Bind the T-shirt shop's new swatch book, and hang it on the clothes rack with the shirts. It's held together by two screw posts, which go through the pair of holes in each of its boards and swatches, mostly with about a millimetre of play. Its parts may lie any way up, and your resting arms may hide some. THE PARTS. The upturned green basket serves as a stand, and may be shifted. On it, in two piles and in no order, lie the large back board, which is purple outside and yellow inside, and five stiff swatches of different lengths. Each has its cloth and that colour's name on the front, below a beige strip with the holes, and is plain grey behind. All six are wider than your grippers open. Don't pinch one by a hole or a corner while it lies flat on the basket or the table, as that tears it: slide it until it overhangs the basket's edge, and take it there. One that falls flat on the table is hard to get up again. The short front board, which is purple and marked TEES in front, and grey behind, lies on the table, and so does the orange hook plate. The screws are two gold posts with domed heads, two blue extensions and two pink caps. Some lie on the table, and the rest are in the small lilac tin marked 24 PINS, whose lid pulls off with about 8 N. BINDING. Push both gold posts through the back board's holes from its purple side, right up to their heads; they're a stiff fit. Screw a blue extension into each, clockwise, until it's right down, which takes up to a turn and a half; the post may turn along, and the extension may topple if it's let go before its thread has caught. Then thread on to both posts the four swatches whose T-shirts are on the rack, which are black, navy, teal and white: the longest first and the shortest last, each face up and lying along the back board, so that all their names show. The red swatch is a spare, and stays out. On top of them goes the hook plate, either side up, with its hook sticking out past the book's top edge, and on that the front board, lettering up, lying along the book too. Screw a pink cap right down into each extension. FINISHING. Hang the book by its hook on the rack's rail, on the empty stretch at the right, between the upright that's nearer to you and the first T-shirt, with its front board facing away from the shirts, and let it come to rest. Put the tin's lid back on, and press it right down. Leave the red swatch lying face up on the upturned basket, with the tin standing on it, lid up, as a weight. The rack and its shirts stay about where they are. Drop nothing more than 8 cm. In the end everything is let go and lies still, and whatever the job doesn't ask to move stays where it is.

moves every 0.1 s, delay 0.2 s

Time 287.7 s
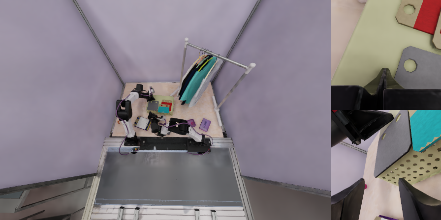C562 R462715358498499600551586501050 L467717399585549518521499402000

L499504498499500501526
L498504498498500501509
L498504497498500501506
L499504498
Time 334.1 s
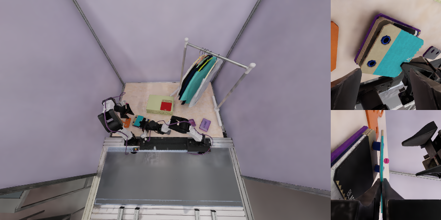C562 R429725334404523515478403507003 L410716349549586514582449527069

R502510499499499497498
R502510499499499497498
R502510499499500497498
R502509499499500497498
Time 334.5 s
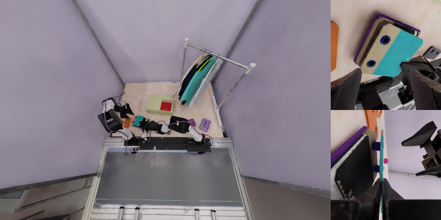C562 R429726334403521515480402507003 L410716349549586514582449527069

R502509499499500497498
R502507500499500497498
R502507500499500497498
R501507500499500497498
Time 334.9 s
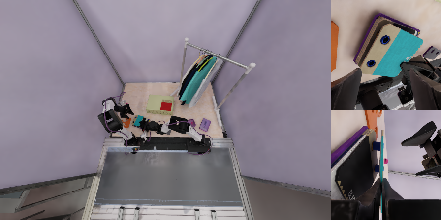C562 R429726334403521515480402507003 L410716349549586514582449527069

R501507499499500497498
R501507499499500497498
R501507499
R501507500
R501507500
R501506500
R501506499
R501506499
R501506499
R501506500
R501506500
R501506500
R501506499
R501506499
R501504499499500497497
R502502500499500496497
R501494500499500497497
R500487500
R504475499500500502497
R508470497500500504497
R510470497500500505497
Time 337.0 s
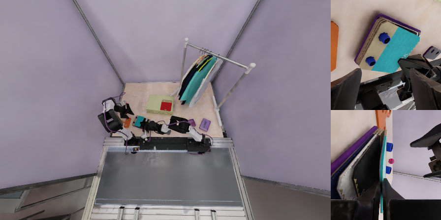C562 R430729334405527515474404508004 L410716349549586514582449527069

R509470497500500506497
R505471498500500507497
R502472499501500508497
R499472500501500508497
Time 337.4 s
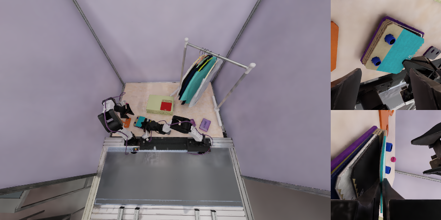C562 R434728333406530515471405508004 L410716349549586514582449527069

R498472500501500508497
R498472500501500508497
R498472500501500508497
R497472501501500508497
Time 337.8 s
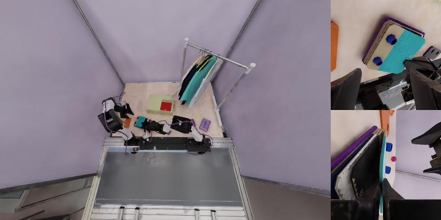C562 R434728332406531515470405508004 L410716349549586514582449527069

R496474501501500508497
R494475501501500508497
R494476501501500508497
R494477501502500508497
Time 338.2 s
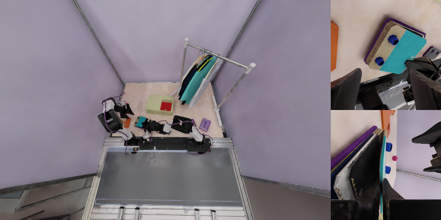C562 R435728332406532514469405509004 L410716349549586514582449527069

R494478502502500508497
R494479501502500507497
R495480502503500507497
R495481501503500507497
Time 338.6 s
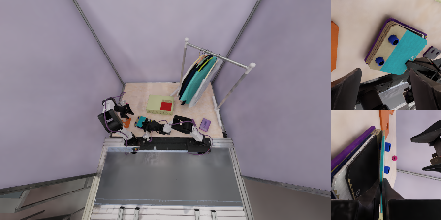C562 R435727332406531514470405511004 L410716349549586514582449527069

R495482502503500506497
R495482502503500506498
R496483502503500506498
R496484502503500505498
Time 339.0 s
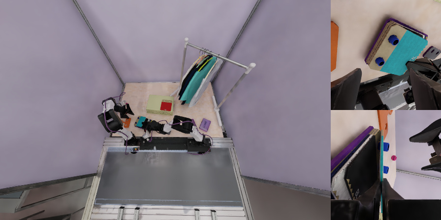C562 R435726332406530515471405511003 L410716349549586514582449527069

R496487501502500504497
R497490501502500503497
R498493501
R498496501
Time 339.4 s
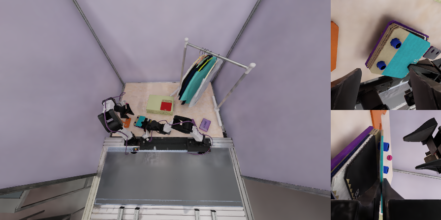C562 R435724332405527515474404510003 L410716349549586514582449527069

R499498501
R499498501
hold
hold
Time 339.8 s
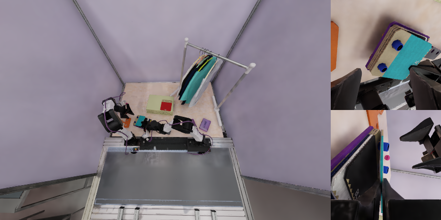C562 R434723333404525515476403509003 L410716349549586514582449527069

hold
hold
hold
R499500501
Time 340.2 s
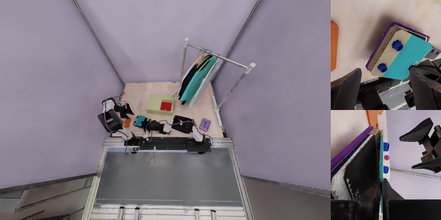C562 R434723333404525515476403509003 L410716349549586514582449527069

R499502500
R499506500
R500510500
R500513500
R500516500
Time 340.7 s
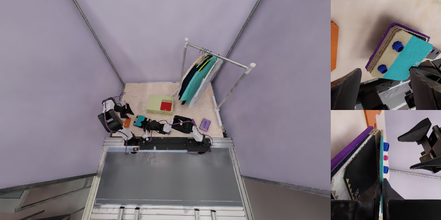C562 R434722333404525515476403508004 L410716349549586514582449527069

R500517500
R501522500
R502527500499500497497
R502528499499500496497
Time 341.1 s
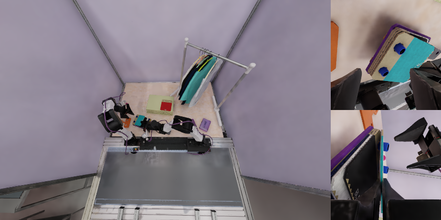C562 R434720333404522515479403508004 L410716349549586514582449527069

R502529499499500496497
R502527499499500496497
R502526499499500496497
R502526499499500496497
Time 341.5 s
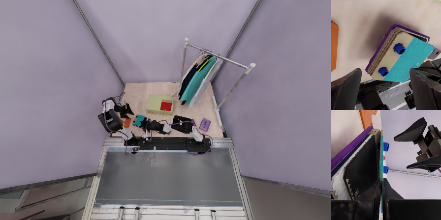C562 R433721333404522515479402508004 L410716349549586514582449527069

R502526499498500496497
R503524499498500496497
R502515500499500497497
R501504499
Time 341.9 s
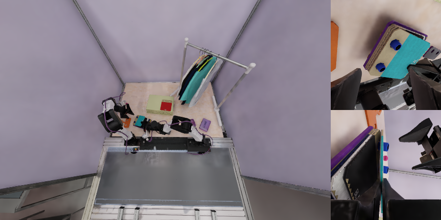C562 R434725333404523515478403508004 L410716349549586514582449527069

hold
hold
R501500500500500500514 L495498497500502504500
R501500500500500500511 L490497494500505508500
R504513496496494492509 L477501490499512519500
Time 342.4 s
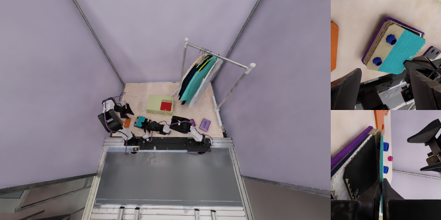C562 R434727333404525515476403508004 L410716349549586514582449527069

R508530492492489484500 L466505486500518528500
R514536492488485477500 L454515486501524536500
R518534494485483474500 L447525488502527542500
R521517490486487474500 L456534484499525536500
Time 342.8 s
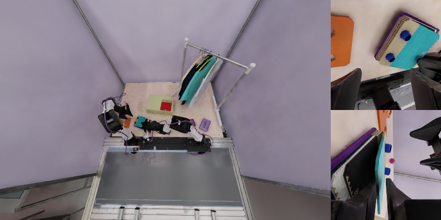C562 R435730333405529511472405509014 L405718346537592509590461520069

R527512486485491471500 L464536481495522530500
R528499481488494473500 L473527487496515521500
R524485479489495477500 L480519493497511516500
R527478481485502478540 L486509499500507511500
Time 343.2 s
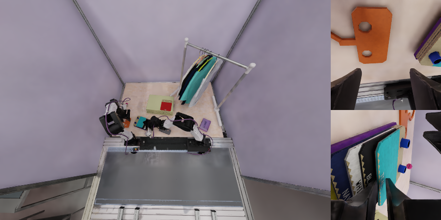C562 R439732335411546500454412515013 L396727339512599500599488500069

R531479482479508478540 L490504501500505508500
R542491479471518473540 L493502501501504506500
R551502477465526468517 L495501501500503504500
R560512474461535463512 L496501500500503504500
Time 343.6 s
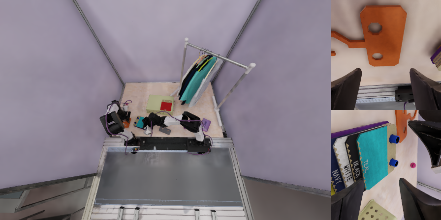C562 R442720333417556497445420524054 L393731338504600499600495494069

R568517473459541460500 L497500500500502503500
R574519473461547458500 L497500500500502503500
R579518473462551457500
R579517473466554457500
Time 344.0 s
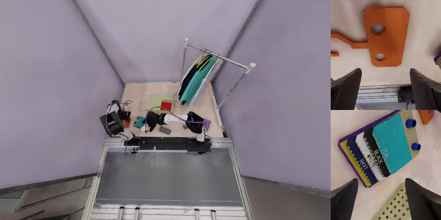C562 R451718330432573498442448562068 L392731338502600498600497493069

R578518473469556457500
R576526474474557457500
R574532474477558457500
R570535476483554459500
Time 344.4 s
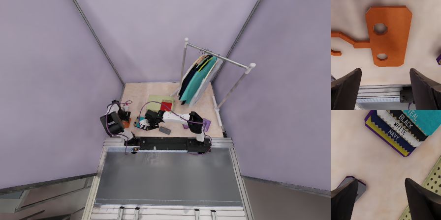C562 R465718327453588501471484594068 L391731338501600499600499492069

R564532479487549463500
R553525483492538470500
R544519486495528475500
R535511489496518481500
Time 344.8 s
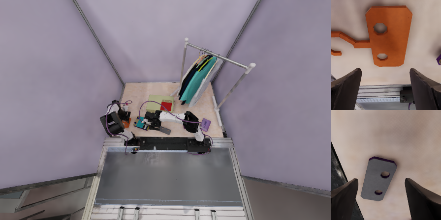C562 R477727323481598501516502599068 L391731338501600499600499492069

R530507491497511485500
R527505492497506487500
R526504492497504487500
R526504492497503487500
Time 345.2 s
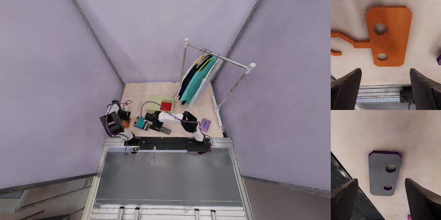C562 R481729322489599502532502595068 L391731338501600499600499492069

R526504492497503487500
R524504493497502488500
R520503494498501490500
R516502495498500493500
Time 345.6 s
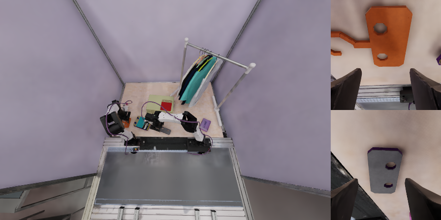C562 R483730321492600501535502594068 L391731338501600499600499492069

R511500497499500495500
R507500497
R504500498
hold
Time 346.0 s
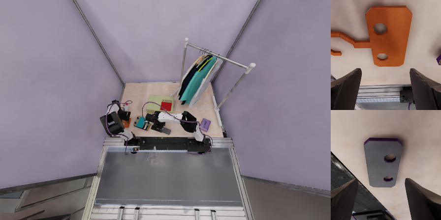C562 R487730320499600500536501593068 L391731338501600499600499492069

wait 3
R495505501500500502500 L499504503502500501500
R491508503500501503500 L498508506503500501500
R489515504500502503500 L500514504503499501500
R488519505500503502500 L500516503
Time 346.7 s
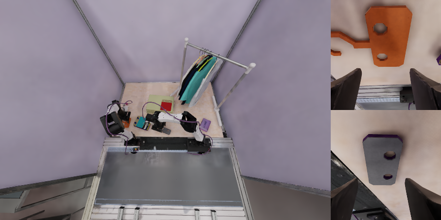C562 R487730320500600500536500593068 L391731338501600499600499492069

R489520506500503502500 L501516501
R491517505500502502500 L500514503
R491513505500502503500 L499512505501499501500
R492511504501501503500 L499511505
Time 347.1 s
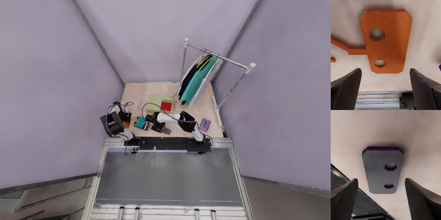C562 R486735321501600499537500593068 L392735337500600499600500491069

R494509503 L499509504
R497510502 L500511500
R499511502500501501500 L501512498498499499500
R499512502 L502514497497499498500
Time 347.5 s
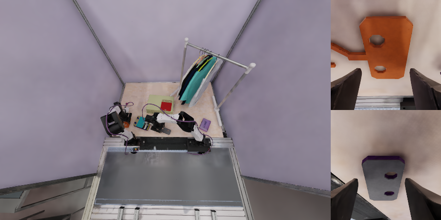C562 R485737321500600500537500593068 L392737338499600501600501491069

R498509503 L501511498497499498500
R497506503 L500509499
R496504503 L500506500
R496503503 L500505500
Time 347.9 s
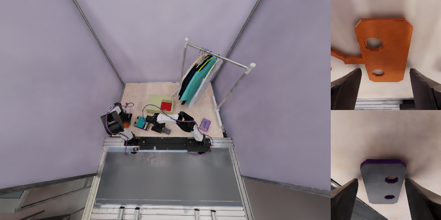C562 R486740321501600499537500593068 L392739337500600500600500491069

R496503503 L500505500
R497503503 L500505500
R497503502500501501472 L500505500499499500470
R498503501499501500472 L499503500499499500470
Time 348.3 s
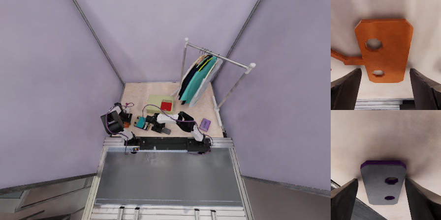C562 R485740321500600500537500593068 L392740337500600499600500491069

R499502500499500500480 L499501500500499500479
R499501500499500500487 L500501500500499500487
R499501500499500500487 L500501500500499500487
R499501500499500500487 L500501500500499500487
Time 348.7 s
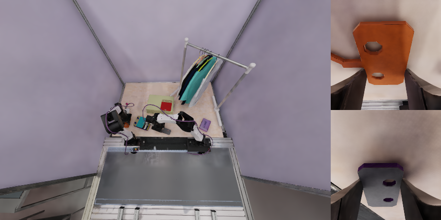C562 R485740321499600500538500593054 L393740337501600499600499491054

hold
hold
hold
hold
hold
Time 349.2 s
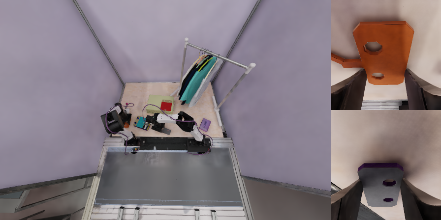C562 R485740321500600500538500593054 L393740337501600499600499492054

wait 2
R504495499500500498490 L503494495497500499490
R508489497499500496490 L506487489495500497490
R504476499500500498490 L508472484493500496490
R500463500501500501490 L509456482492500496490
R497455500502500507490 L517438492496501499490
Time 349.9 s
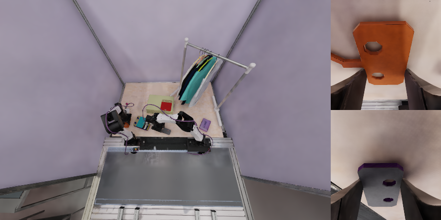C562 R485740321500600499538501592054 L393740337501600498600499492054

R496451499503499512490 L523425505502502503490
R495449499505499521490 L545430514505505505490
R493446500507498529490 L564441516505508505490
R495445500508498535490 L579464511503510504490
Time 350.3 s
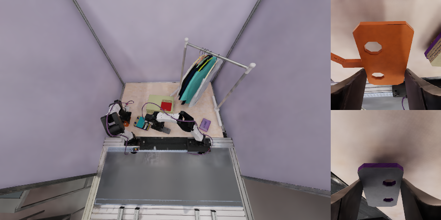C562 R484735322498600500539501592054 L397727338501600496600498491054

R494445501508497539490 L582479508502510504490
R493443501509495542490 L571499506503507504490
R491441502511494545490 L559512508504505503490
R490437502513492548490 L535516506503501503490
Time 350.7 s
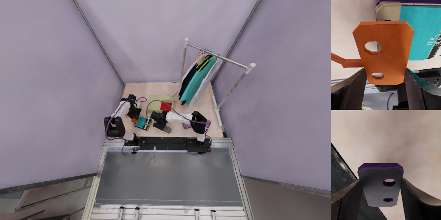C562 R487723322472596506539506592054 L423719342498600499596502472054

R490434502515491550490 L518516503502499503490
R491429502518489553490 L504507501501498503490
R492424502521488555490 L499500501502498502490
R494417503527485558490 L498496501
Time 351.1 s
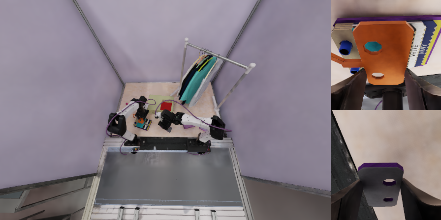C562 R490712323439578513534512593054 L435725343496600499595504468054

R496409503533484561490 L498495500
R496407504538482560490 L498495499
R496405503542482557490 L498495499
R491414505541482548490 L498495498
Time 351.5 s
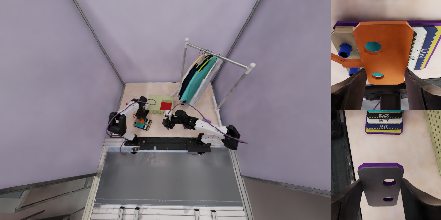C562 R493698325410539519523507597054 L436725343495600499595504470054

R490424505539482541490 L498495498
R487441504530484529490 L499495499
R487457502522486520490 L500496500
R491465496516489514490 L500497499
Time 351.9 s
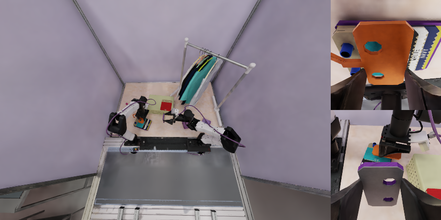C562 R490684332401498513513488598054 L435725344494600500595505470054

R492463495513491512490
R496463495512494511490
R498465495510496510490
R500469494509497509490
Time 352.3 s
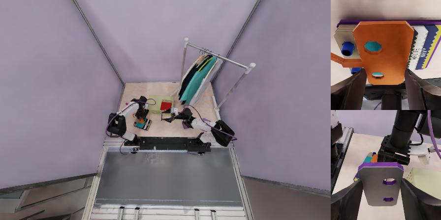C562 R487683334400491504505482598054 L435724343494600501595506470054

R500472494507498508490
R500473494507498507490
R501474495506498507490
R501476496506499506490
